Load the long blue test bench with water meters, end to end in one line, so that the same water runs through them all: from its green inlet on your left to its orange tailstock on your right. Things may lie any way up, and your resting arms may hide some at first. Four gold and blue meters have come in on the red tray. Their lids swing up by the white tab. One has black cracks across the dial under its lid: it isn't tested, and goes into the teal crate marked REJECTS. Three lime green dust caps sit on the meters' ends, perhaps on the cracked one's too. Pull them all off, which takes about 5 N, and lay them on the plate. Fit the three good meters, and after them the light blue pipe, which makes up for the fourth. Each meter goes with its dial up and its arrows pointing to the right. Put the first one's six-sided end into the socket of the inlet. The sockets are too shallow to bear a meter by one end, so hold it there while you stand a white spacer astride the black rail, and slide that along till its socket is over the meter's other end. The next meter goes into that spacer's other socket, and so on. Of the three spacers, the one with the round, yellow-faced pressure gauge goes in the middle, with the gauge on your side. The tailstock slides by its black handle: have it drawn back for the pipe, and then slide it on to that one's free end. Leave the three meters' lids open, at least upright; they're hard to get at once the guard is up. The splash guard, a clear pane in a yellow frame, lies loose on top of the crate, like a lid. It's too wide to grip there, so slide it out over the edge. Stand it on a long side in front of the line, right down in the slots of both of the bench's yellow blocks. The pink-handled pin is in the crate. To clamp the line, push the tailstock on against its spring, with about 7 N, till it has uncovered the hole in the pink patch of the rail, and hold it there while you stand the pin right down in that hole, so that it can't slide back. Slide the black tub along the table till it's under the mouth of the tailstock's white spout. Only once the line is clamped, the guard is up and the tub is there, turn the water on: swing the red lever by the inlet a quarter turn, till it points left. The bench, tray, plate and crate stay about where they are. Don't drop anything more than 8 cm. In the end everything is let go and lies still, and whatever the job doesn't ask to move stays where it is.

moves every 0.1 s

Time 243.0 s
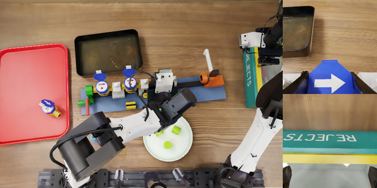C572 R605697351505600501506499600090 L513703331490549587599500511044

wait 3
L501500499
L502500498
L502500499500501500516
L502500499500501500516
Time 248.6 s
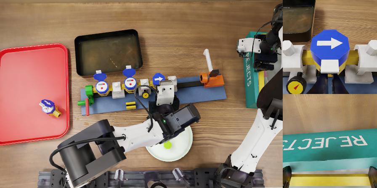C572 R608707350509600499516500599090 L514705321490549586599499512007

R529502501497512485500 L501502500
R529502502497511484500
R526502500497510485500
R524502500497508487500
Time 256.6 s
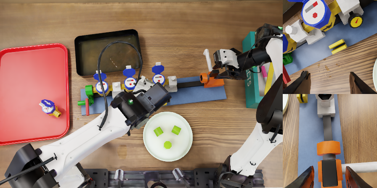C572 R564701335436577498496500600037 L488693303487591539589528465044

L486508480480515506500
L485508479479515507500
L484507478478516508500
L484506479478516508500
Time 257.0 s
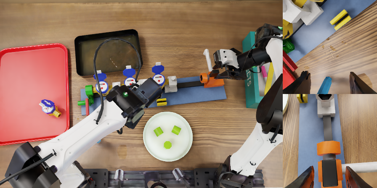C572 R564701335436577498496500600037 L480696296481596520581527448044

L484506479478516507500
L484505480478516507500
L484505480478515507500
L483507479480514506500
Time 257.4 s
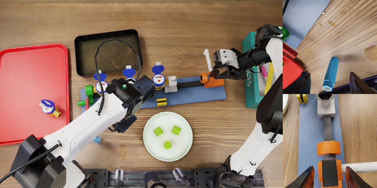C572 R564701335436577498496500600037 L473697290472596501570521432044

L483509479482511505500
L483510478485509505500
L483512477485507505500
L483510478486507506500
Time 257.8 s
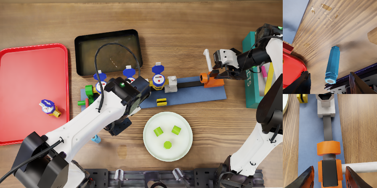C572 R564701335436577498496500600037 L469699286468594492563515424044

L484507481487506506500
L486506484488506506500
L486506486489505505500
L486505486490505505500
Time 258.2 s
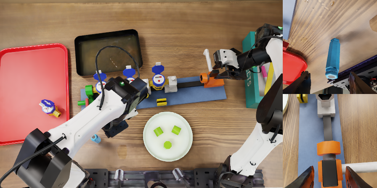C572 R564701335436577498496500600037 L466700284464592486559511420044

L486505486490505506500
L488504487491505506500
L491504490488507506500
L493503492485509506500
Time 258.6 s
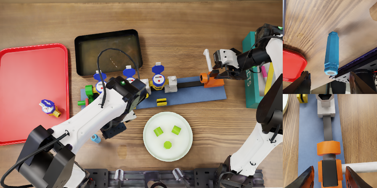C572 R564701335436577498496500600037 L463701282459589480554506416044

L495502495488507504500
L498500499493505501500
L499497499497503500500
L500498498
